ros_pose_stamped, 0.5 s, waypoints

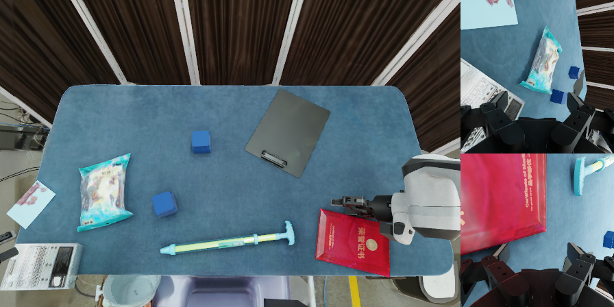R 385 -376 38, 14 65 -75, 14 74 66, 82. L 226 534 142, 58 -56 -59, 42 -41 81, 84. Camera 223 -23 831, 38 1 -92, 5 -100 1
right_pose: {position: {x: 0.3848, y: -0.3756, z: 0.0378}, orientation: {x: 0.093, y: 0.931, z: 0.351, w: 0.042}}
right_gripper: {position: 0.0823}
left_pose: {position: {x: 0.2265, y: 0.5337, z: 0.1425}, orientation: {x: 0.820, y: 0.349, z: 0.178, w: 0.418}}
left_gripper: {position: 0.0844}

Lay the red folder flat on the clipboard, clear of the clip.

right_pose: {position: {x: 0.3404, y: -0.3629, z: 0.0317}, orientation: {x: 0.050, y: 0.938, z: 0.344, w: 0.016}}
right_gripper: {position: 0.0824}
left_pose: {position: {x: 0.1379, y: 0.5301, z: 0.1160}, orientation: {x: 0.738, y: 0.465, z: 0.269, w: 0.408}}
